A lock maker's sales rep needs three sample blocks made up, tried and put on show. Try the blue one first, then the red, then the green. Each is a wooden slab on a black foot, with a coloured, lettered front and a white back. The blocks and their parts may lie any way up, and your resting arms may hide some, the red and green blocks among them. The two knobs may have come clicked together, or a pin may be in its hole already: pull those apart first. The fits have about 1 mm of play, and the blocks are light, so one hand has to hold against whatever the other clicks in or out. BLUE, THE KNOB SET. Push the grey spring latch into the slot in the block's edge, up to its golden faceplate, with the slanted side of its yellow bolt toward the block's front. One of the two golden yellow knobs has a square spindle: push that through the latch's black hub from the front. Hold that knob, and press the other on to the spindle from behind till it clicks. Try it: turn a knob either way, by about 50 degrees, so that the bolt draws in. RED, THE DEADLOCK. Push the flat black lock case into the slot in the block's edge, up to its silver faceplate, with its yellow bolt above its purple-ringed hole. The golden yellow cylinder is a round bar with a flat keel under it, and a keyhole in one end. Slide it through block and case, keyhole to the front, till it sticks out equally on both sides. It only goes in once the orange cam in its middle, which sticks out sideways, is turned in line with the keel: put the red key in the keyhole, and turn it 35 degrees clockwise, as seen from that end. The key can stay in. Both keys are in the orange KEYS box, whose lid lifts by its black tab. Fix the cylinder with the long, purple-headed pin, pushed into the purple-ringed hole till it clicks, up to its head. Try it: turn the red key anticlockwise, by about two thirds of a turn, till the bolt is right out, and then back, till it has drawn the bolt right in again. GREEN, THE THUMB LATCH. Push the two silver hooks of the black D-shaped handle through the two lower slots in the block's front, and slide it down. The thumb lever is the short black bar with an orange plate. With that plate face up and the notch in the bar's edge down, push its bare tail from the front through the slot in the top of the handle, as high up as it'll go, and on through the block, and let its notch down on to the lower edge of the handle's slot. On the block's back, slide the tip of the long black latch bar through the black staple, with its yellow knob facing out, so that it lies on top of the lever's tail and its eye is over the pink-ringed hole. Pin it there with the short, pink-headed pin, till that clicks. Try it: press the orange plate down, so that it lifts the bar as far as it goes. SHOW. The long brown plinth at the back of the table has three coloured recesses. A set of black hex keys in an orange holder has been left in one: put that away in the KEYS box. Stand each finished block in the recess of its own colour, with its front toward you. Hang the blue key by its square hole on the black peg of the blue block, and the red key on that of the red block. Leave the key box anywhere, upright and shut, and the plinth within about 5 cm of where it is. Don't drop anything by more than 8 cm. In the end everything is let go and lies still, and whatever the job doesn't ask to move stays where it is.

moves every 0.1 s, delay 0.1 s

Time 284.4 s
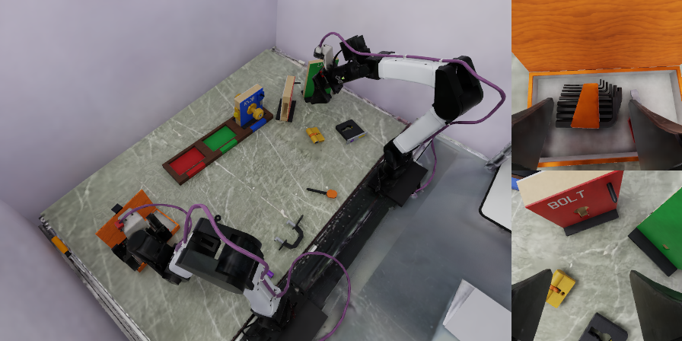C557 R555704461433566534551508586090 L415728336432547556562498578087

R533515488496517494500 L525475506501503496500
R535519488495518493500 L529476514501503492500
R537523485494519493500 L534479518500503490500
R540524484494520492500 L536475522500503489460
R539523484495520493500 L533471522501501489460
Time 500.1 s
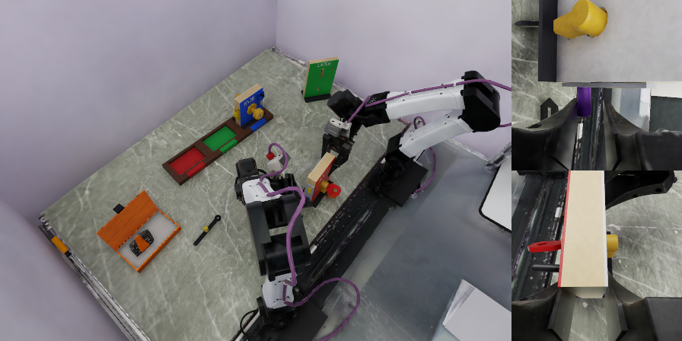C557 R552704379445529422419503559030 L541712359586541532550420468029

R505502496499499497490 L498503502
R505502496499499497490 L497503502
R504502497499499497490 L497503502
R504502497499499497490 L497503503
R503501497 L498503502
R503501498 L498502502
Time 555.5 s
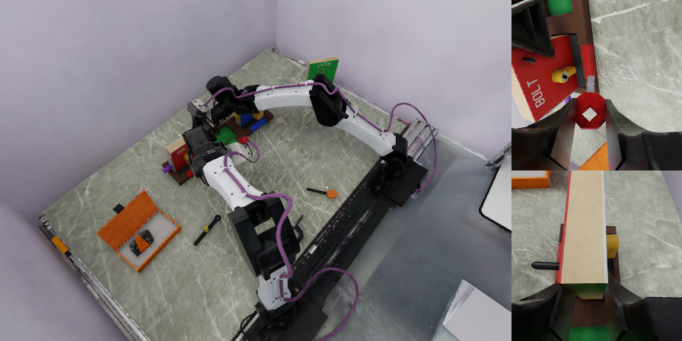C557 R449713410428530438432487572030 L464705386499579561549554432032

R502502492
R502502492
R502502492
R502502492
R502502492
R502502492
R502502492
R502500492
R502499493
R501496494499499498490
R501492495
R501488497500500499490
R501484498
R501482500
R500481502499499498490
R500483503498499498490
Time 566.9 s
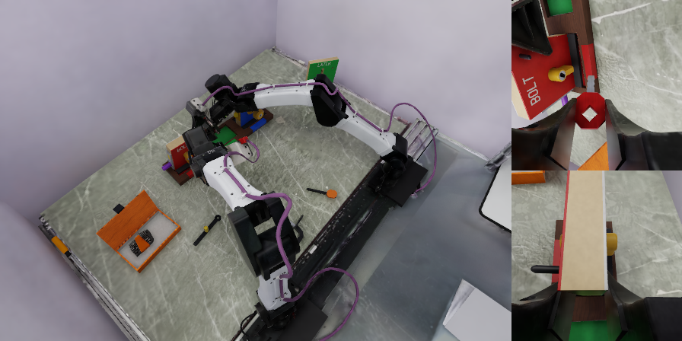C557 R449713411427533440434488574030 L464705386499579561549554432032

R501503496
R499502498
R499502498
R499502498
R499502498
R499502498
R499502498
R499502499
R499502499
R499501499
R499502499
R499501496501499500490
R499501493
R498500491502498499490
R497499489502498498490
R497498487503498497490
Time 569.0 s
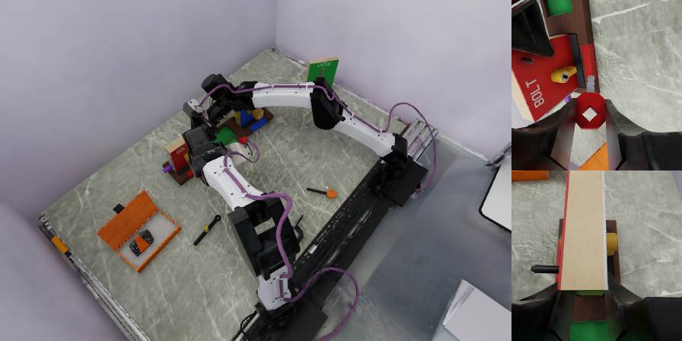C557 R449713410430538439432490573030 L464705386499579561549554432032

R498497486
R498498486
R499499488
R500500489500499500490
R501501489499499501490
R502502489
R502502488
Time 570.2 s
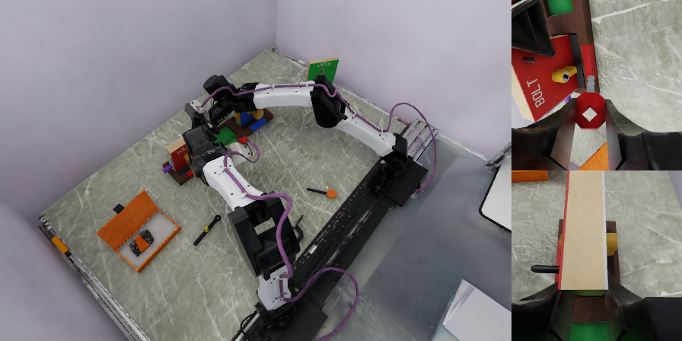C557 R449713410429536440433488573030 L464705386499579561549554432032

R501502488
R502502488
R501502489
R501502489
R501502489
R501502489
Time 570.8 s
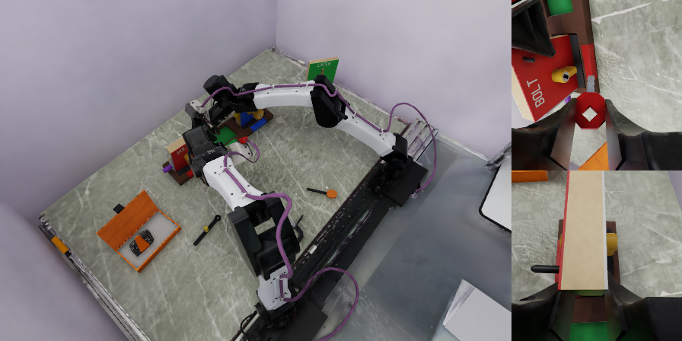C557 R449713410428535440433488573030 L464705386499579561549554432032

R501501490
R501502490
R501502490
R501502490
R501502490
R501502490
R501502490
R501502490
R501502490
R501500491
R501499491
R501495493
R501491495
R500487497
R500482498500499500490
R500481501
R499480504500498500490
R499481507
R499484509500498499490
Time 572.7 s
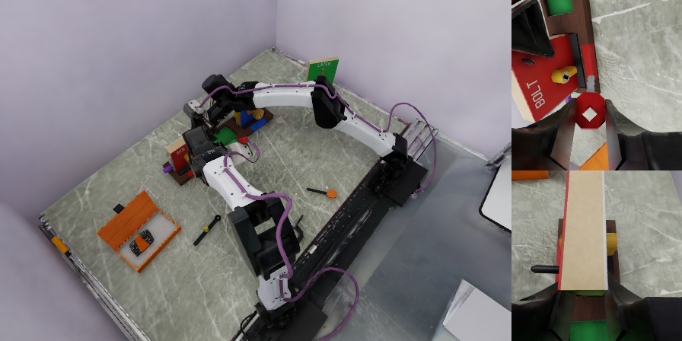C557 R449712410430539441432489573030 L464705386499579561549554432032

R500487510
R500489510
R501492509500498503490
R500494509500498504490
R500495510500498504490
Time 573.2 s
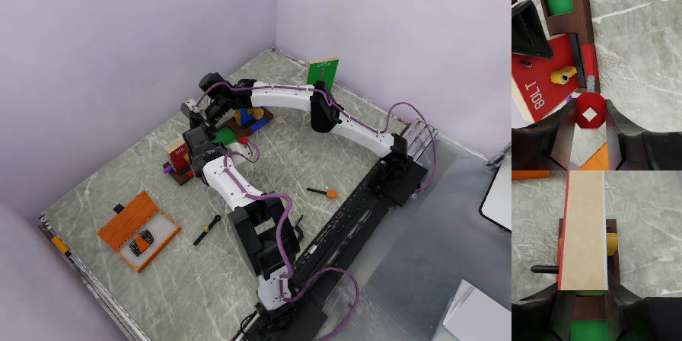C557 R449712410431541440432491573030 L464705386499579561549554432032

R500497510500498504490
R501499509500498504490
R501500509500498503490
R501499509500498503490
R500497509501499503490
R500497509501499503490
R500498509501499503490
R500498509501499503490
R500498508501499503490
R500498508
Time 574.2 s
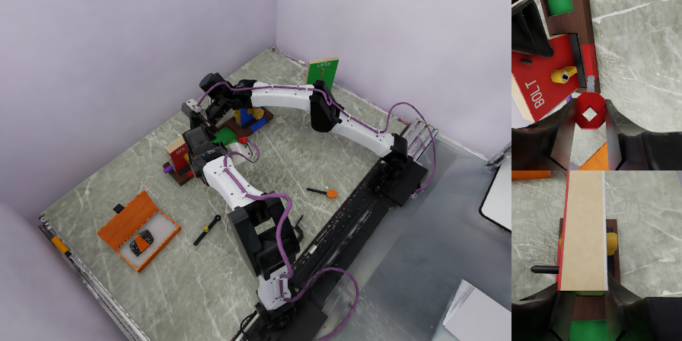C557 R449713410432539439431492572030 L464705386499579561549554432032

R500498508
R499498508
R499498506
R499498504
R499498503
R499498503
R499498503
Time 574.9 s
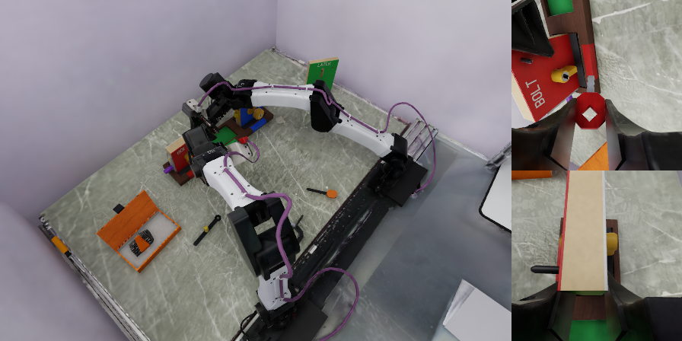C557 R449713410432539438430491571030 L464705386499579561549554432032

R499497503
R499497502
R499497502
R499497502
R499497502
R499497502
R499498502
R499498499
R499497496
R499497494
R499496491501501499490
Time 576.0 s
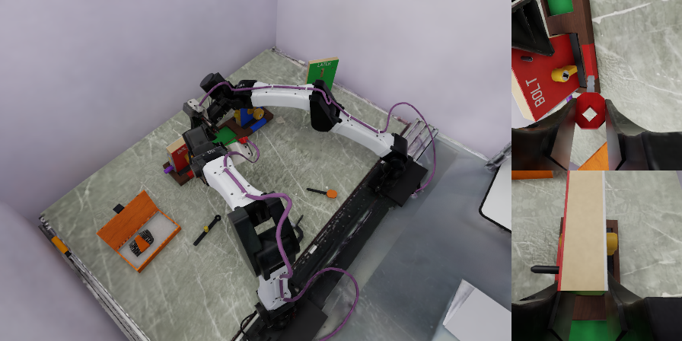C557 R449713410432537437429491570030 L464705386499579561549554432032

R500495491502502498490
R500495489502502498490
R500495488502502498490
R500495488503502498490
R500495488502502498490
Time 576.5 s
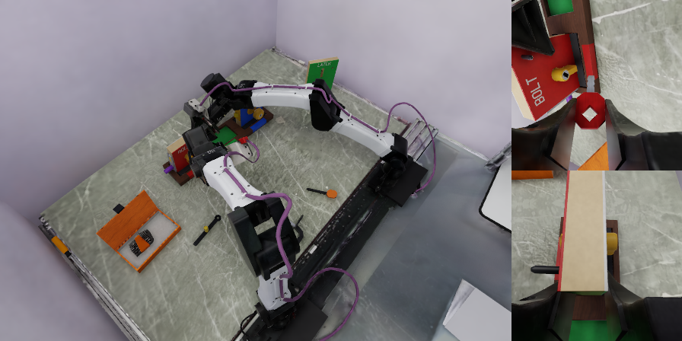C557 R449713410432537436429490570030 L464705386499579561549554432032

R500495489502502498490
R500496491502502498490
R501497493501503498490
R501499494501502499490
R501500494500502499490
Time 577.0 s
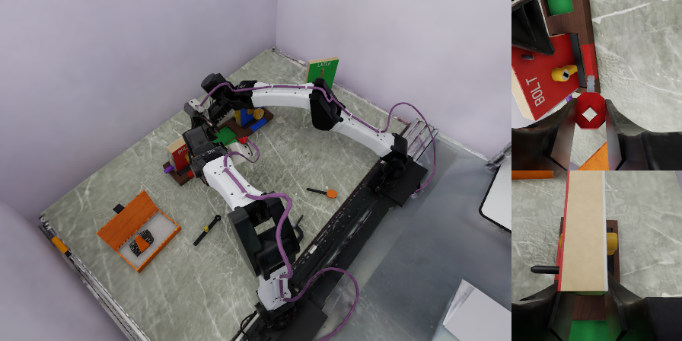C557 R450713410432536437429490570030 L464705386499579561549554432032

R501501495
R501501495499502499490
R501501495
R501501495499502498490
R500502495500502498490
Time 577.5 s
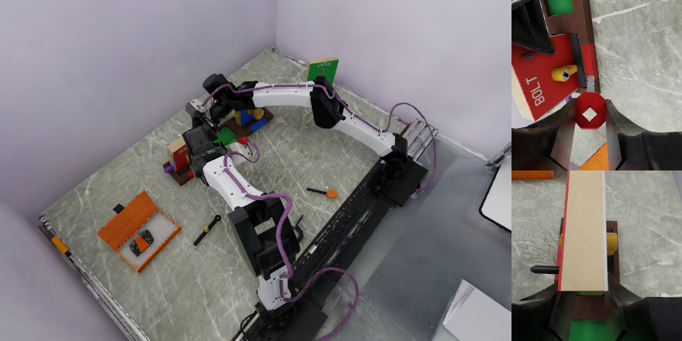C557 R450713410431535437430488570030 L464705386499579561549554432032

R500502495500502497490
R500502495500502497490
R500502495500502497490
R500502495500502497490
R500502495500502497490
R501501495
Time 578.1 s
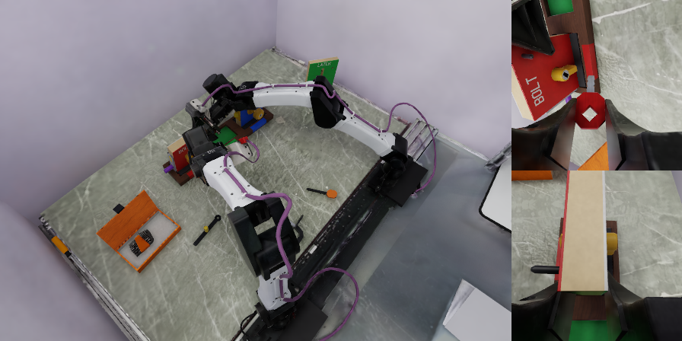C557 R450713410431535437430489571030 L464705386499579561549554432032

R501501496
R501501496
R501501497
R501501497
R501501497
R501501497
R501501497
R501500497
R500500498
R500500498
R500500498
R500500498
R500499498
R500500498
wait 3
R500499495
R499499493
R499498491
R498497489500499499490
R498496487501499498490
R497495485
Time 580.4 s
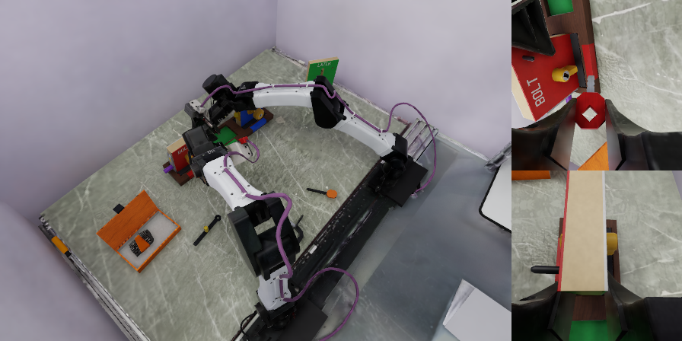C557 R450713410430538439432489572030 L464705386499579561549554432032

R498497485499498498490
R499499485497497498490
R499500486496496499490
R499500486496496499490
R500500487496496500490
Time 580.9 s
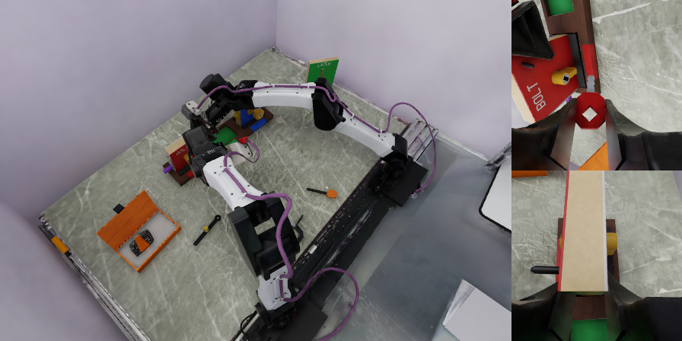C557 R449712409430542442433488573030 L464705386499579561549554432032

R500501488495496501490
R501503490495496501490
R502504491494496502490
R503505491494496502490
R504506491494496503490
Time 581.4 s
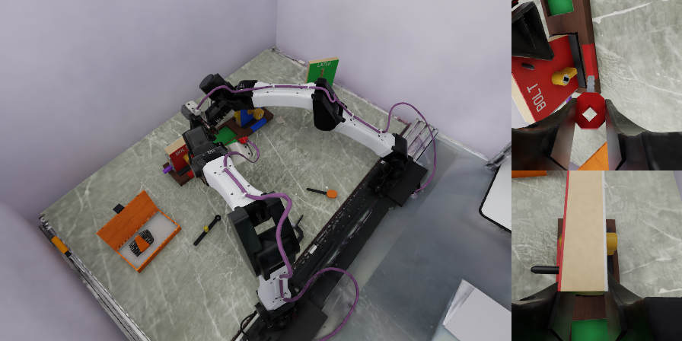C557 R449712409430542443433488573030 L464705386499579561549554432032

R505506491494496502490
R505507491493496501490
R504507491493496500490
R504507491493495499490
R504507491494495499490
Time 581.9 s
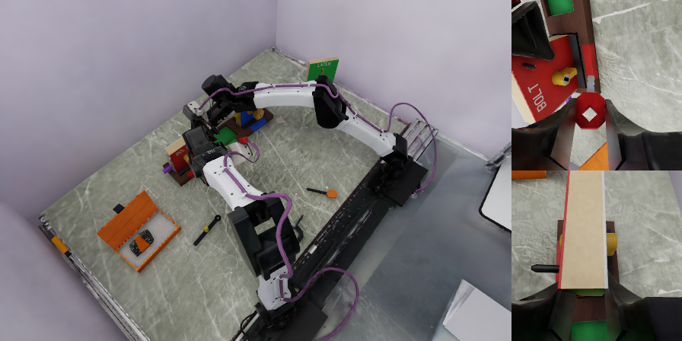C557 R449712409428540443434486574030 L464705386499579561549554432032

R504507491494495499490
R504507491494495499490
R504506491494495499490
R504506491495495499490
R504506491496496499490
R504506491496496498490
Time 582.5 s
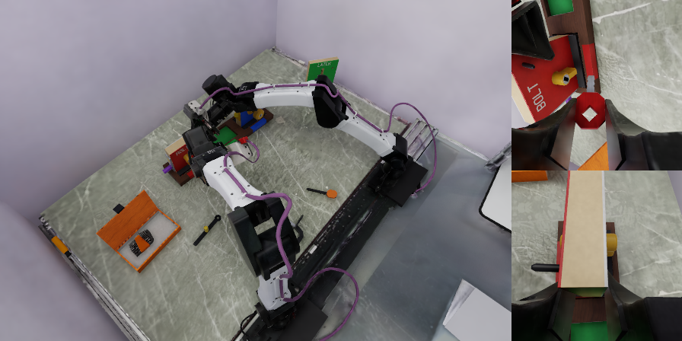C557 R449712409428538441433487573030 L464705386499579561549554432032

R504506492497497498490
R504506492497498497490
R504506492498498497490
R504506492498498497490
R504506492498498497490
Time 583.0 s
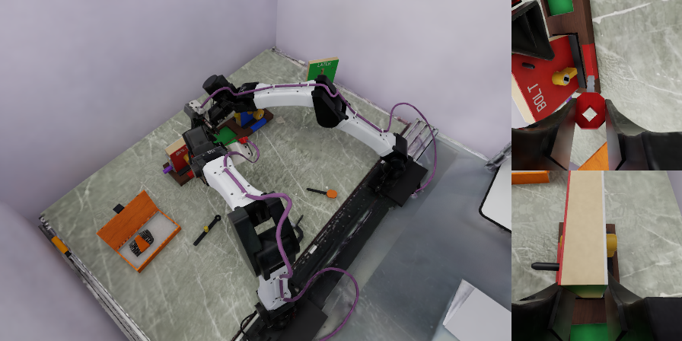C557 R449712409428536440433487573030 L464705386499579561549554432032

R504506492498498497490
R504505493498498497490
R504503493498498497490
R503499494499498498490
R503495495
R502491496499499499490
R501486498
R500483500
R500481502500499501490
R501481504
R502483507499498501490
R501484510498498502490
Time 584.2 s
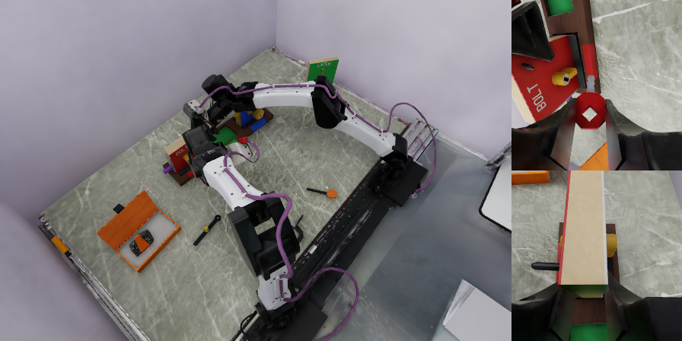C557 R449712409429537440432488573030 L464705386499579561549554432032

R501485512498497502490
R503489511498498502490
R502490511
R502492510
R502495510
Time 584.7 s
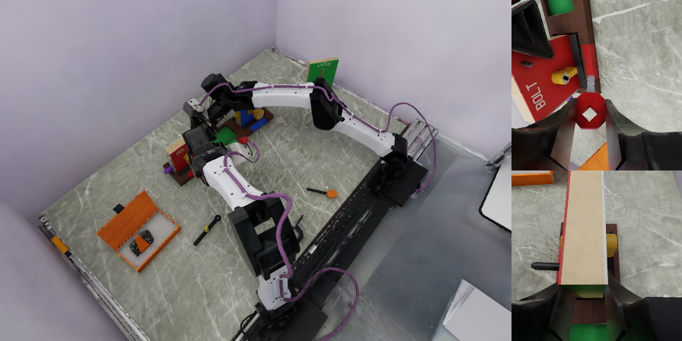C557 R449712409431535437430491571030 L464705386499579561549554432032

R502496510
R501497509
R501497509
R501498508
R501497508
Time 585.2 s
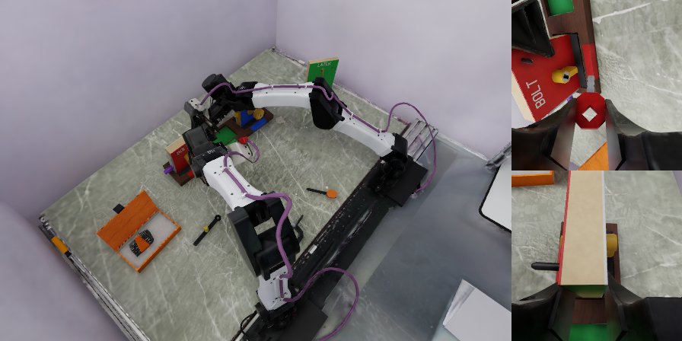C557 R449713410431534436430492571030 L464705386499579561549554432032

R501497508503501501490
R501496508503501501490
R501497508503501501490
R500496508504501501490
R500496508504501502490
R500495507503501502490
R499495507503501501490
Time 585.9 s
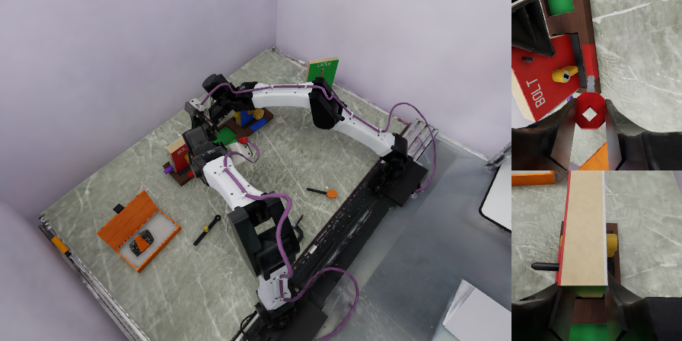C557 R449713410431533435430491570030 L464705386499579561549554432032

R499496507502502501490
R499496507
R499496506
R498496506
R498496506
R499496506
R499496506
R499496505
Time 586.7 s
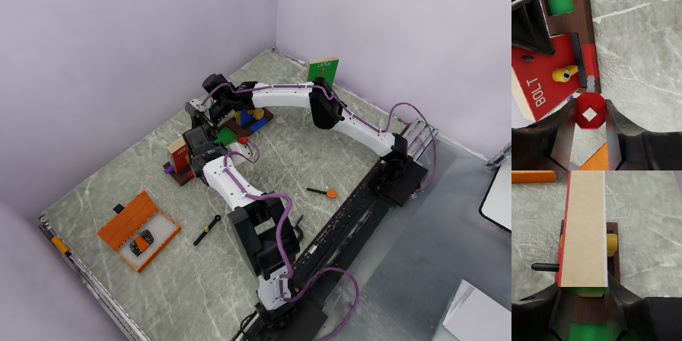C557 R450713410432534435429490570030 L464705386499579561549554432032

R499496505
R499496504
R499497504
R499497503
R499497502
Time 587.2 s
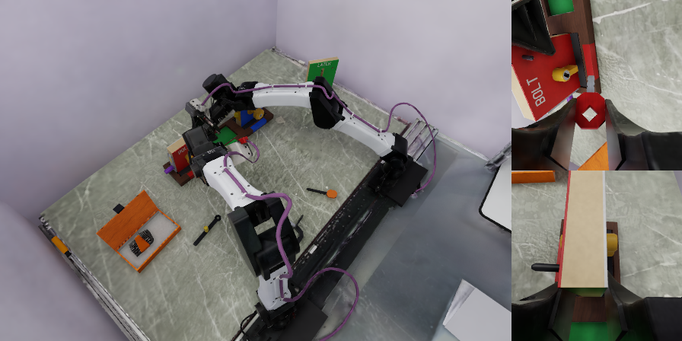C557 R450713410431534436429491570030 L464705386499579561549554432032

R499497502
R499497501
R499497502
R499497502
R499497502
R499497501
R499497501
R499497501
R499497501
R499497500
R499497498
R499497495501499500490
R499497493
R499496492502500500490
R499495491
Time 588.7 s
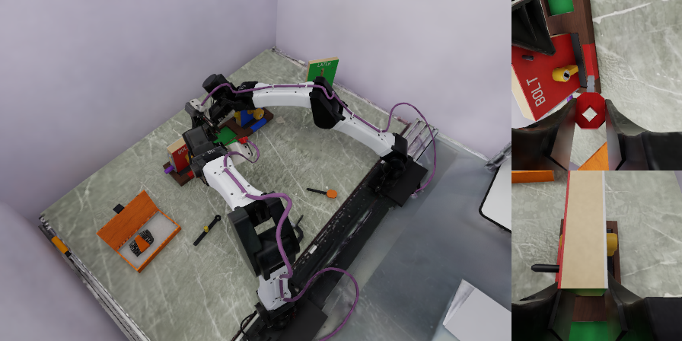C557 R450713410431535436430491571030 L464705386499579561549554432032

R499495489502500500490
R499495488
R499496488
R500496488
R500496489
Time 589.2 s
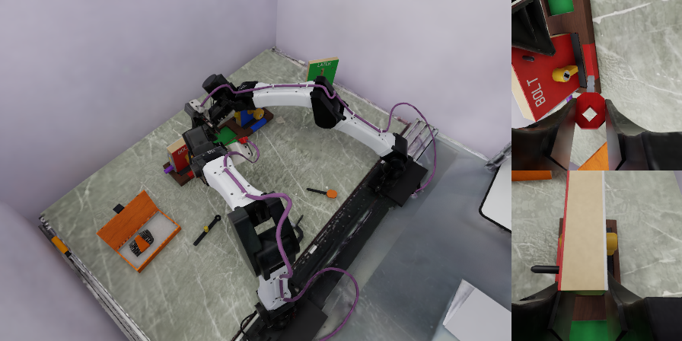C557 R450713410430537438431490572030 L464705386499579561549554432032

R500497491
R501498493
R501499494499498501490
R502500495498498502490
R502501495498498502490
R502501495497498502490
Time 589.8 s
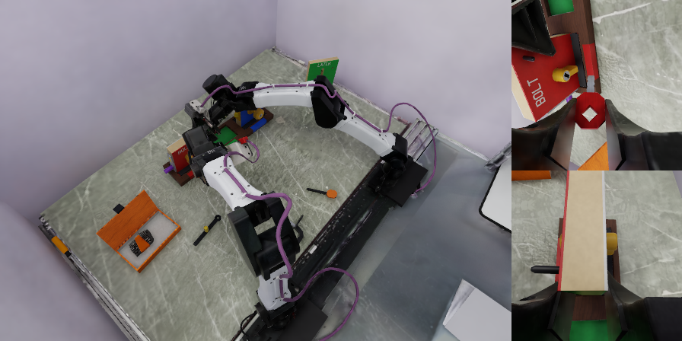C557 R450713410430537439432489572030 L464705386499579561549554432032

R501501495497498501490
R501501495497498501490
R501501495497498500490
R501501495497498500490
R501502495497498500490
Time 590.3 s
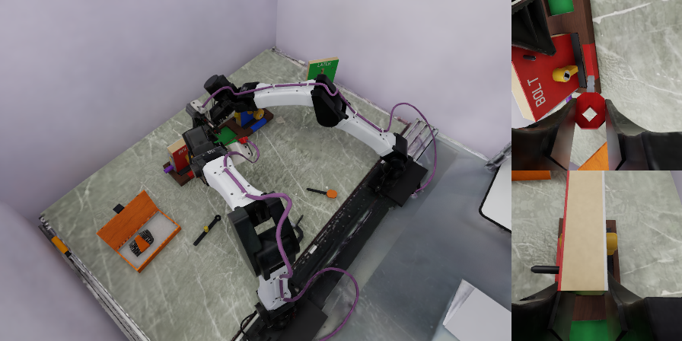C557 R450713410429536439432488572030 L464705386499579561549554432032

R501501495497498500490
R501501495497498500490
R501501495498497500490
R501501495499497500490
R501501495499497500490
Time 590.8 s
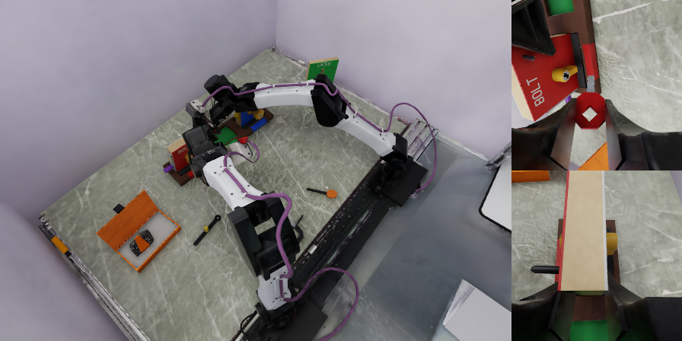C557 R450713410429535439432489573030 L464705386499579561549554432032

R501501495499497500490
R501501495
R501501496
R501501493499497500490
R500500491499497500490
R498499490500497499490
R497499488501497499490
R496498487502498498490
R496497485503498499490
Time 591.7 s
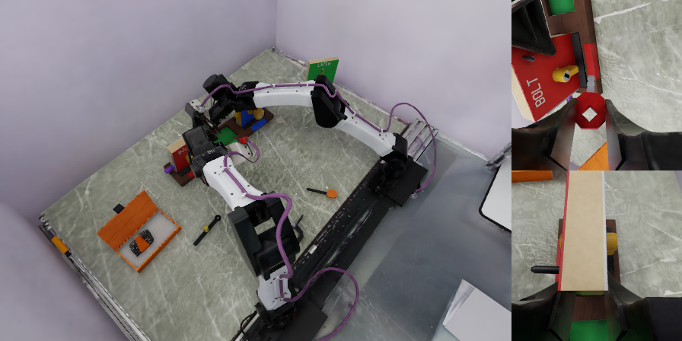C557 R450713410430537438431491572030 L464705386499579561549554432032

R495497485503498499490
R495497485503499499490
R494497486
R494497487
R494497488
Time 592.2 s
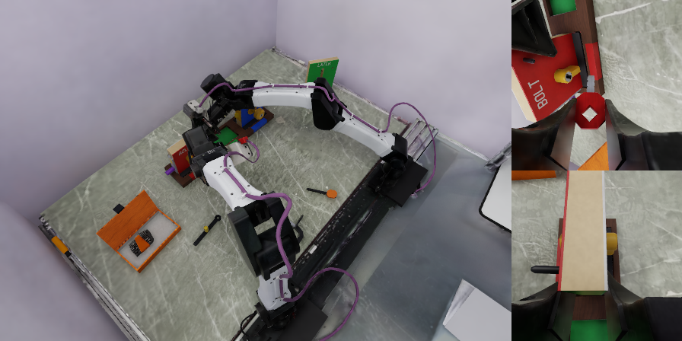C557 R451713409433540438430492571030 L464705386499579561549554432032

R494498490
R495499491501500503490
R496500493501501503490
R497501492500500504490
R498502493500500504490
R498502493500500503490
